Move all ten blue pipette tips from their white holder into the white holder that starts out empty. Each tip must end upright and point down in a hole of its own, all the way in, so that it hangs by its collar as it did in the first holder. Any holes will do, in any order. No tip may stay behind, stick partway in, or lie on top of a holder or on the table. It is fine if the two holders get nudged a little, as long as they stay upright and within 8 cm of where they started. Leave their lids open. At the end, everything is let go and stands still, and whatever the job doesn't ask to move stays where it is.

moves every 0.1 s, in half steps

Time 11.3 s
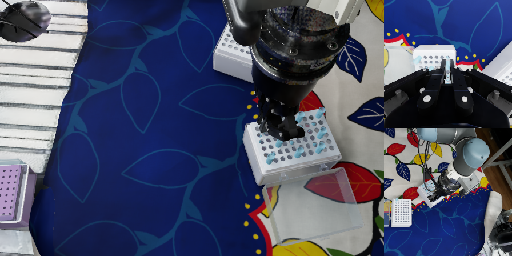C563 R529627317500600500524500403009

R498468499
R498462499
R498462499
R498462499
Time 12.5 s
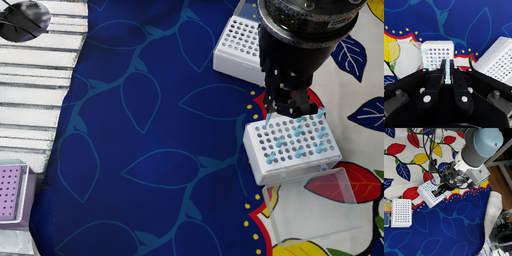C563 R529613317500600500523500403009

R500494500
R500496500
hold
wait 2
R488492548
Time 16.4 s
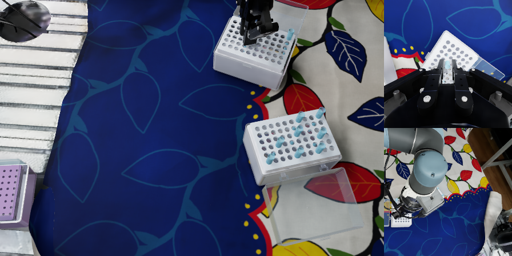C563 R524627357500600500524500403017

R500486500
R500474500
R500464500
R500472500
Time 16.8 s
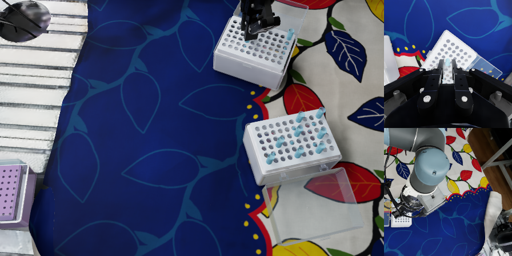C563 R524624357500600500524500403017

R500482500
R500492500
R500494500
R499494502
R499494502
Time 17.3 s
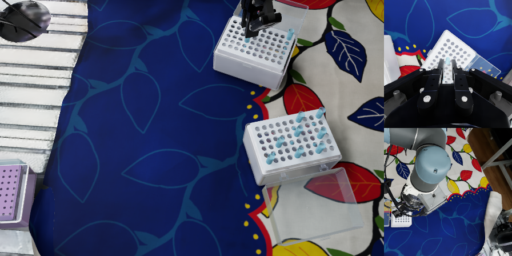C563 R524622357500600500524500403017

hold
hold
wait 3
R509498482
R532494440
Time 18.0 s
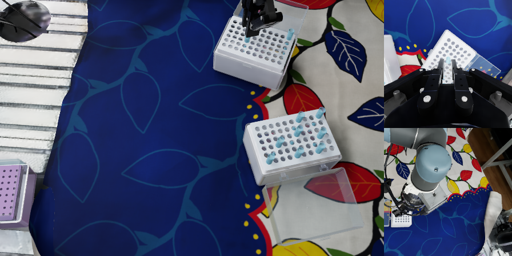C563 R525622355500600500524500403017

R565492387
R594496351
R611502344
R607510364
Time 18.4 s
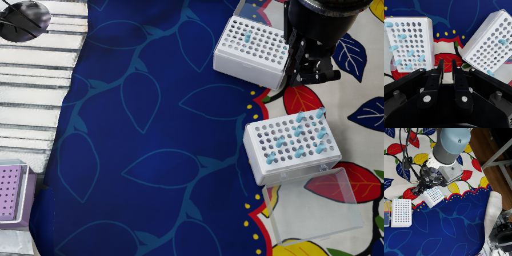C563 R542621330500600500524500403017

R576510409
R536508458
R507502490
hold
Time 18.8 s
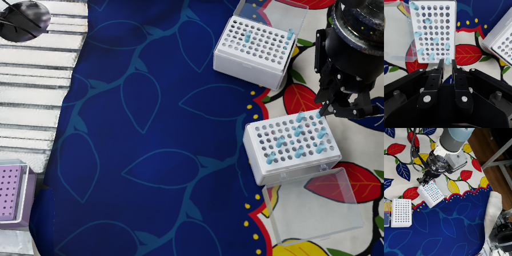C563 R549622322500600500524500403017

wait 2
R500514500
R500524500
R501530498
R501528498
R501520498
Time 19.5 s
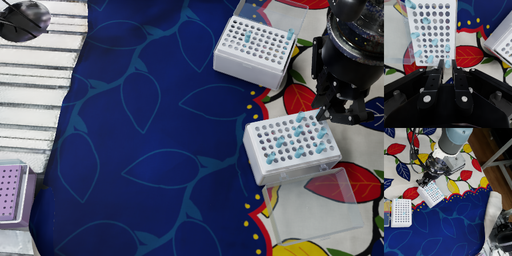C563 R549626322500600500524500403017

R500516500
R500510500498500499483
R502508501498500499483
R502504501500500500484
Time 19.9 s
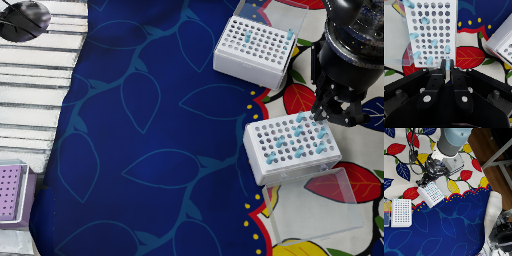C563 R549627322500600500524500403009

R502502501500500500491
R500490500501500498491
R501480498501500498491
R500470500
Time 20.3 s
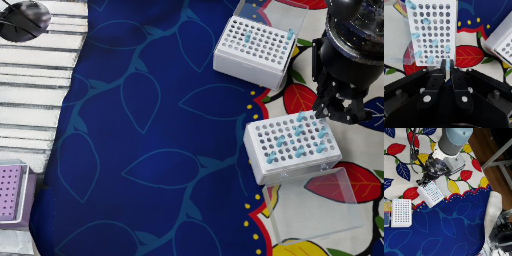C563 R549625322500600500524500403009

R500470500
R498464499
R500466500
R500476500
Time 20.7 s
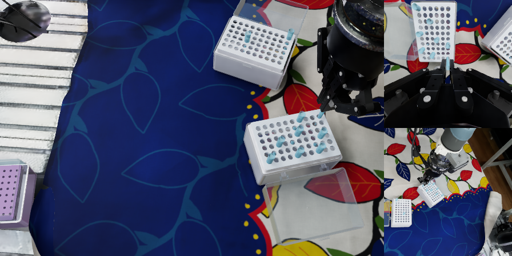C563 R549620322500600500524500403009

R499476502
R499474502
R500466500
R500466500
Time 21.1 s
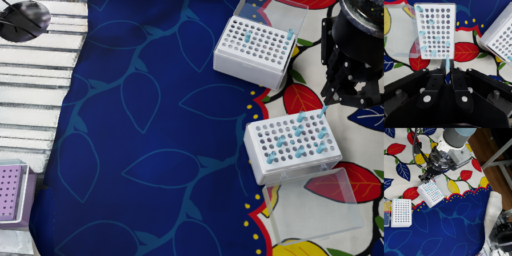C563 R549615322500600500524500403009

R499474502
R499488502
hold
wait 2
R486494522
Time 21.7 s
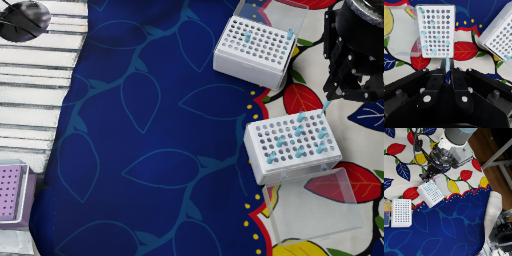C563 R549613322500600500524500403009

R453484579
R419474652
R408474700
R424484700
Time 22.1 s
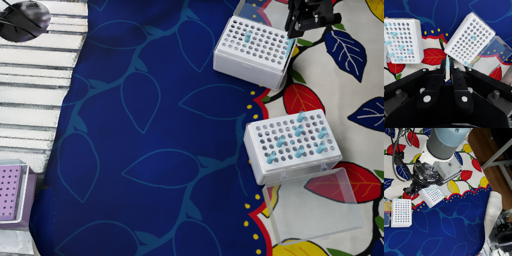C563 R536608348500600501524501403009

R453494647
R480502571
R495502518
hold
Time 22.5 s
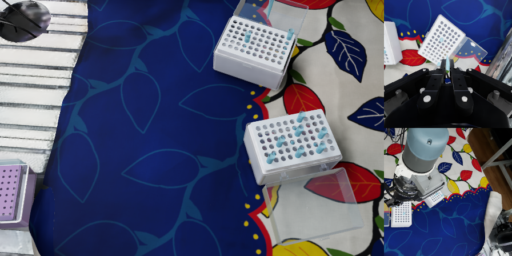C563 R531608362500600500524500403009

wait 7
R500512500
R500524500
R502534501
R502532501
R502532501
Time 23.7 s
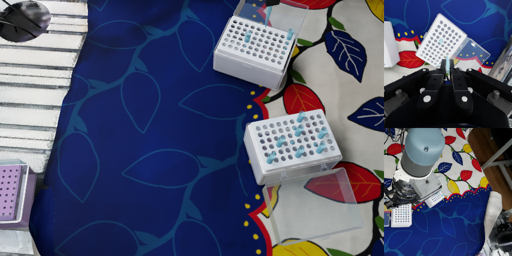C563 R531613362500600500524500403009

R500534500
R500536500
R500534500
R503532499
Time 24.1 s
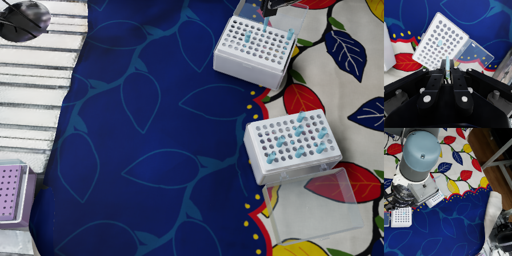C563 R531618362500600500524500403009

R503530499
R503526499
R500524500
R500520500
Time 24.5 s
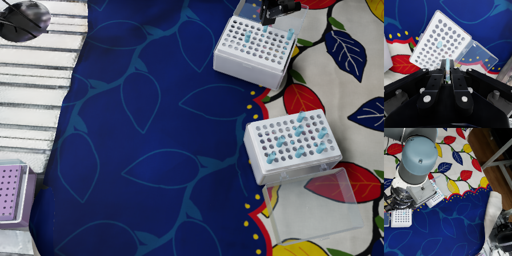C563 R532623362500600500524500403009

R500518500
R501516498
R503516499
R503514499
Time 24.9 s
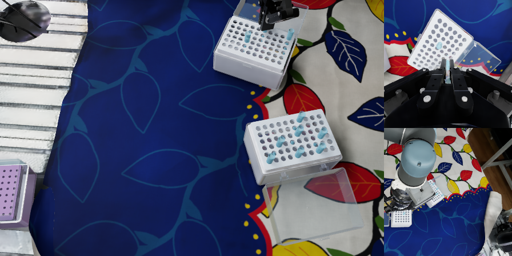C563 R532626362500600500524500403009

R500510500
R500506500500500500514
R500504500500500500508
R500502500499500502508
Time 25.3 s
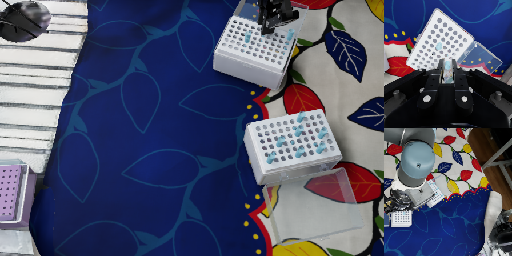C563 R532627362500600500524500403017

hold
R502488501
R500472500
R500462500
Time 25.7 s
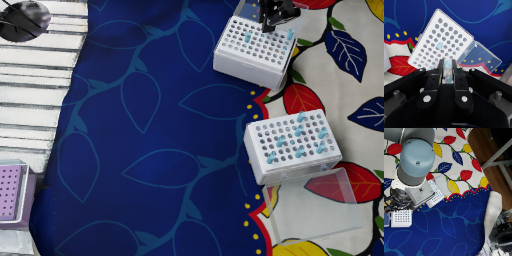C563 R532625362500600500524500403017

R499472502
R499484502
R500494500
R500498500
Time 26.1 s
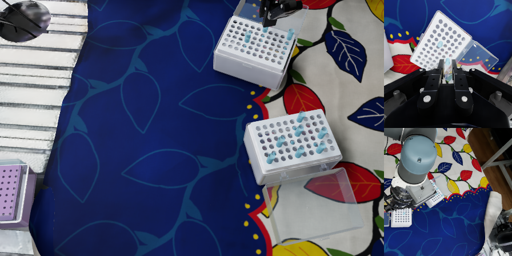C563 R532622362500600500524500403017

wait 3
R496498469
R489498390
R488498294
R501500237500502500500
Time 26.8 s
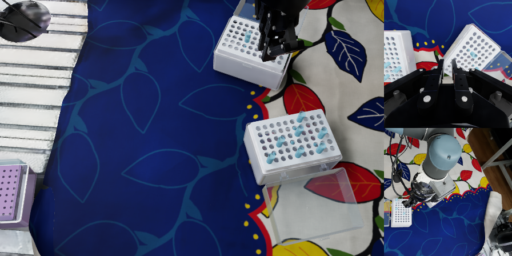C563 R530622345500600500524500403017

R517500248
R523502322
R514500415
R504500480
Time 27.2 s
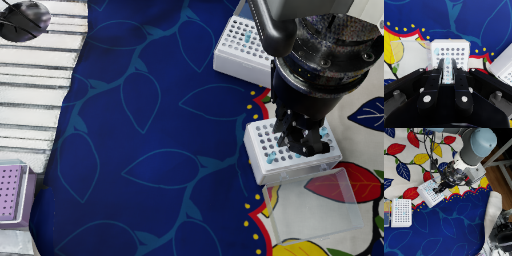C563 R533622310500600500523500403017

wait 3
R500510500
R500522500
R500530500
R500528500
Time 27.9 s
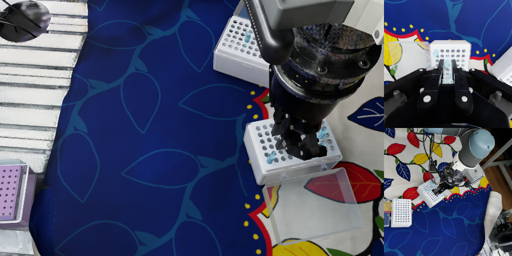C563 R533625310499600500523500403017

R500520500
R503516499
R503510499499500497483
R503508499499500497483
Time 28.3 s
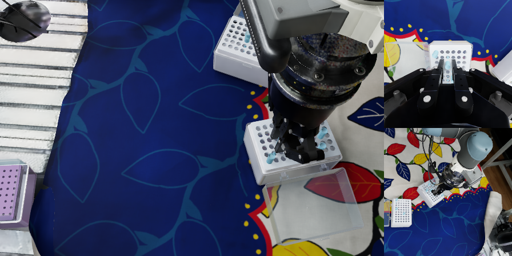C563 R533627310500600500523500403013

R500504500501500498484
R500504500500500500491
R500492500500500500491
R501482498500500500491
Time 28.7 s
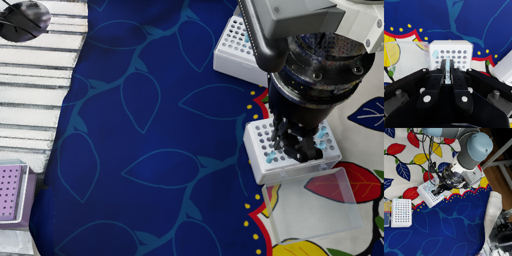C563 R533627310500600500523500403009

R501470498
R500466500
R500464500
R500464500
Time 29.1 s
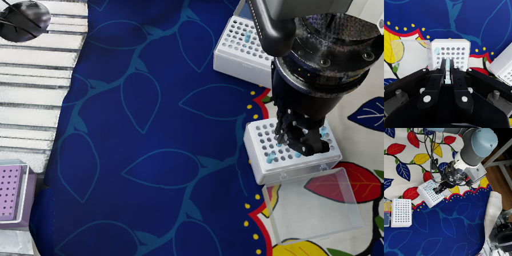C563 R533621310500600500523500403009

R498476499
R498476499
R500474500
R500464500
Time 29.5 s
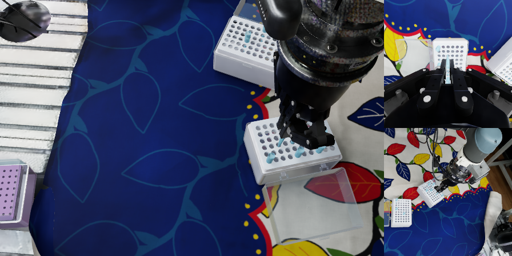C563 R533617310500600500523500403009

R500464500
R498474499
R500488500
hold
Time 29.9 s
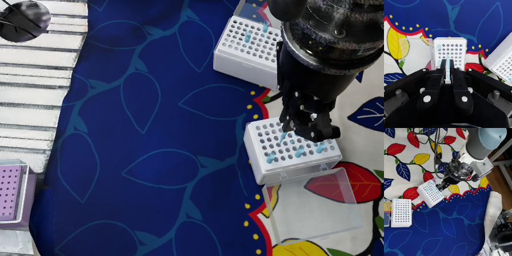C563 R533613310500600500523500403009

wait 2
R488496518
R460486570
R428478638
R416476694
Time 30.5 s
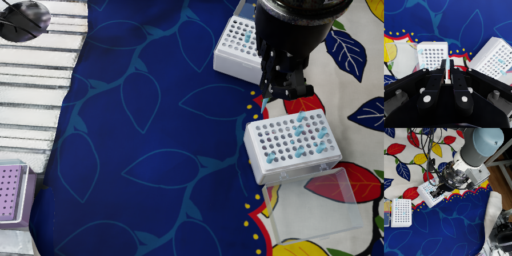C563 R525610325500600500523500403009

R425482712
R446490693498498499491
R468498635
R488502564
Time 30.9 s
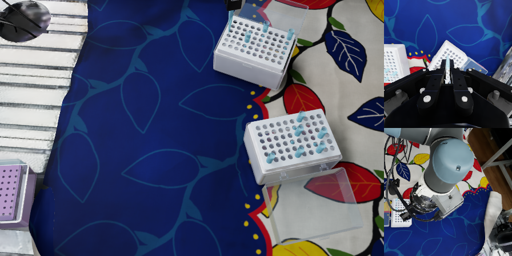C563 R516607356500600500524500403009

R498504517
hold
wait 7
R500512500
R500524500
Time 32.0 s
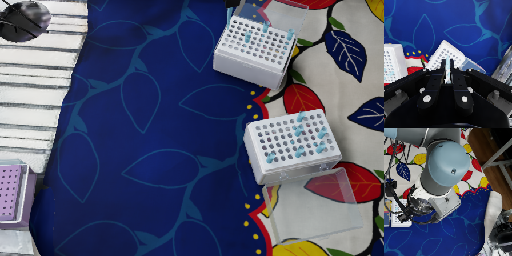C563 R516609357500600500524500403009

R500534500
R500530500
R500530500
R500532500
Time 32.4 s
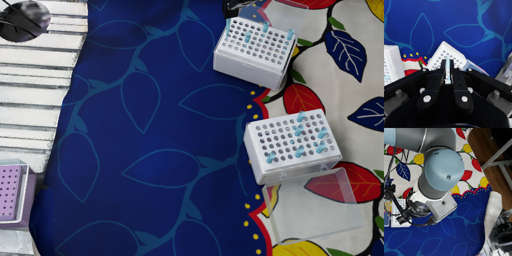C563 R516614357500600500524500403009

R502534501
R502534501
R500532500
R501530498
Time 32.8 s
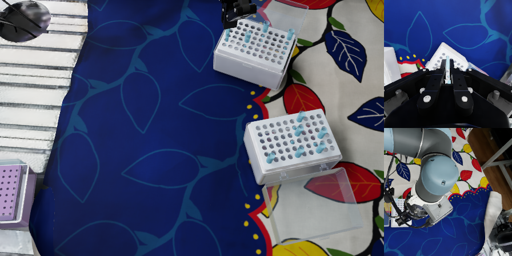C563 R516620357500600500524500403009

R501526498
R501524498
R500518500
R501518498
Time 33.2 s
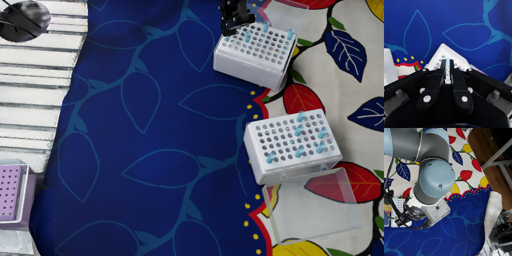C563 R516624357500600500524500403009

R501516498
R500516500
R500512500
R500510500
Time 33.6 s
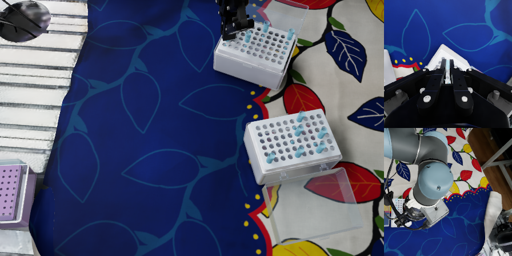C563 R516626357500600500524500403009

R500506500500500500514
R500506500500500500508
R500502500500500500508
hold
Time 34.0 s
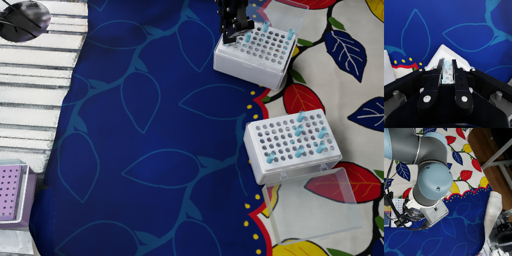C563 R516627357500600500524500403017

R501488498
R501476498
R500466500
R497470501
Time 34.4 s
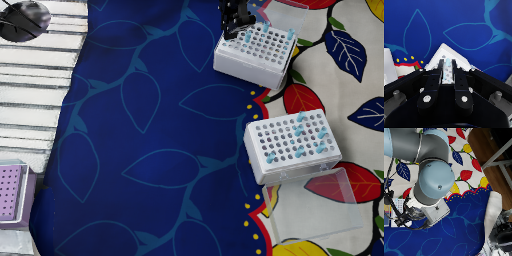C563 R516624357501600499524499403017

R498482499
R500490500
R500494500
R500494500
R500494500
R500494500
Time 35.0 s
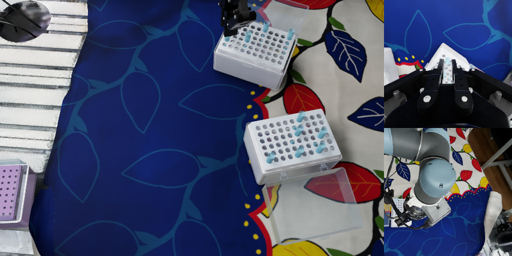C563 R516623357500600500524499403017

R500496500
hold
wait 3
R503498465
R512496381
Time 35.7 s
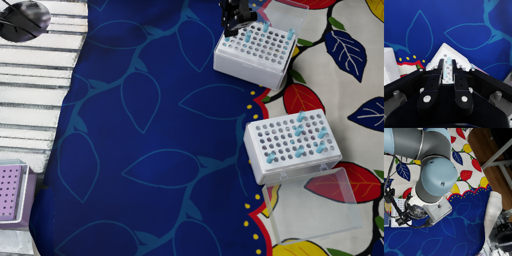C563 R516622354500600500524500403017

R531496283
R557500229500502500500
R575504245
R566506322
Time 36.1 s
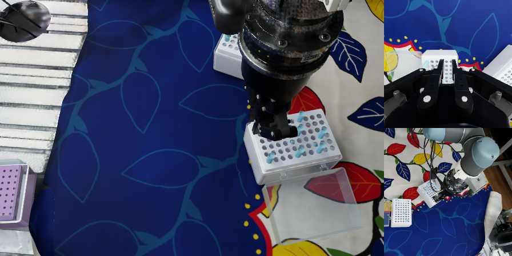C563 R526622310500600500523500403017

R535504414
R510502478
hold
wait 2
R500512500
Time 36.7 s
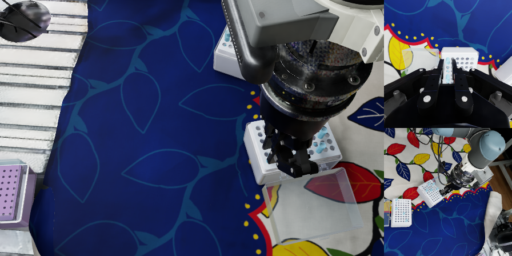C563 R529622304500600500523500403017

R500524500
R500528500
R500528500
R500520500
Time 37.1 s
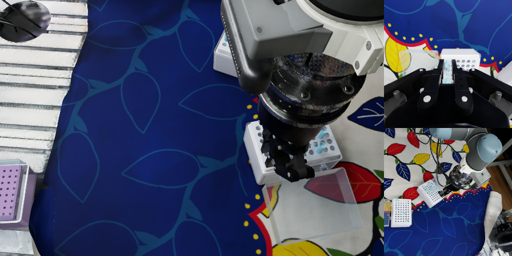C563 R529626304500600500523500403017

R500518500
R503510499500500500483
R503508499500500500483
R503504499501500498484
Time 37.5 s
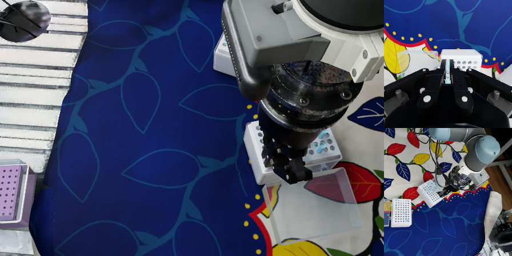C563 R529628304500600500523500403009

R500500500501500498491
R500490500501500498491
R500482500500500500491
R498470499
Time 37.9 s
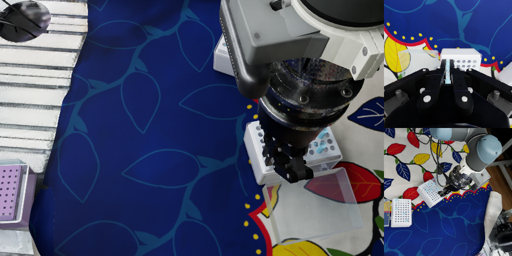C563 R529626303500600500523500403009

R498466499
R498464499
R500464500
R500472500
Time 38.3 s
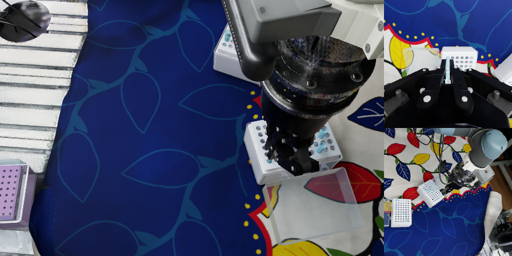C563 R529620304500600500523500403009

R500472500
R500470500
R498464499
R498464499
